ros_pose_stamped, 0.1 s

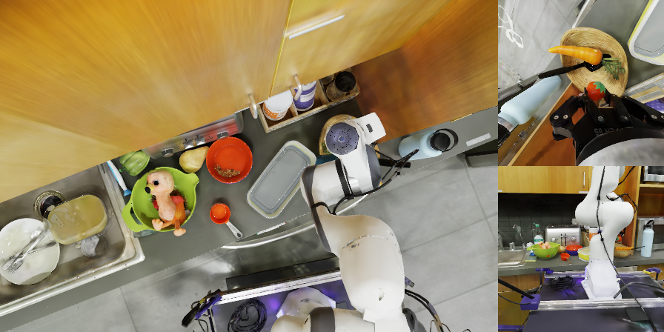R 472 -228 131, 4 -32 -95, 55 80 -24, 40. Camera 406 91 1446, 4 -1 -100, -22 -98 0
pose: {position: {x: 0.4716, y: -0.2284, z: 0.1306}, orientation: {x: 0.281, y: 0.946, z: -0.148, w: 0.066}}
gripper: {position: 0.0402}

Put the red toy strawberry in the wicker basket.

pose: {position: {x: 0.4865, y: -0.2417, z: 0.1009}, orientation: {x: 0.322, y: 0.933, z: -0.136, w: 0.086}}
gripper: {position: 0.0000}
